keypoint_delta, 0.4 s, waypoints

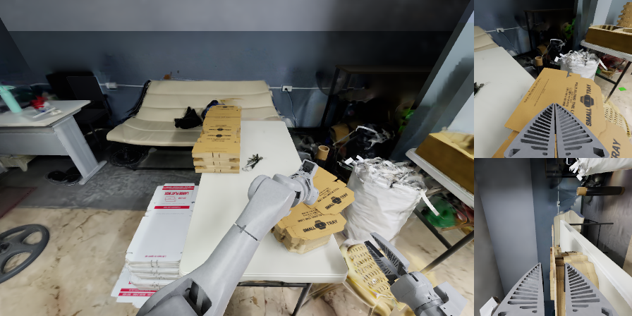R 444 589 347, -22 0 98, 0 100 0, 41. L 283 525 530, 53 57 63, 77 0 -64, 0. Base. Camera 716, 0 59 81, 100 0 0

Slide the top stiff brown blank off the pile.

R500501500500498500501498500 L499500501501501498501502498 B514502500
